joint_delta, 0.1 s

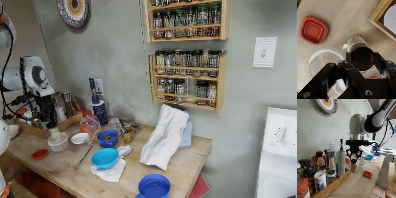R joints 24 8 18 -134 -5 143 99, 385 340 111, 0 -1 -100, 81 59 0, 47. Camera -64 -601 547, 77 53 -36, 54 -84 -8

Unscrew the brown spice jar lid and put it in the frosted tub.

R489511508498495511305460
